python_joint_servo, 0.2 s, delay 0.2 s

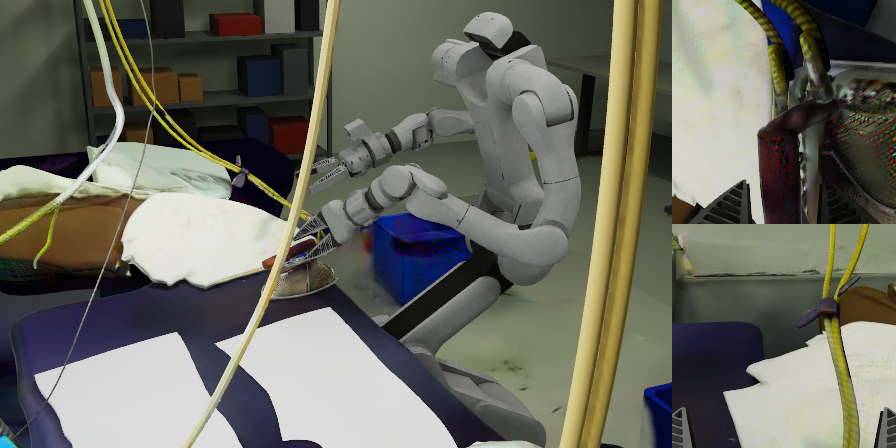R joints -142 4 10 -167 6 -24 6, 362 -270 218, 94 -2 -34, -2 -100 1, 118. L joints 81 15 25 -133 77 -24 -65, 424 -103 107, 52 -59 -63, -27 58 -77, 44. Camera 977 1618 826, -33 -88 -34, -94 35 0
right.servo_j([-2.485, 0.068, 0.168, -2.910, 0.096, -0.416, 0.100])
right.gripper.move(0.118)
left.servo_j([1.407, 0.265, 0.432, -2.324, 1.342, -0.416, -1.135])
left.gripper.move(0.044)

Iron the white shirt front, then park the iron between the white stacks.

left.servo_j([1.368, 0.278, 0.477, -2.276, 1.356, -0.371, -1.102])
left.gripper.move(0.045)
